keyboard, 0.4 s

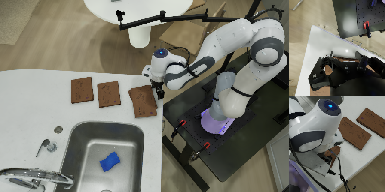R 78 1033 690, -1 100 0, 37 0 -93, 88. Camera 1039, 0 84 55, 100 -1 0

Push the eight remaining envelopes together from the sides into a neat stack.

> a9
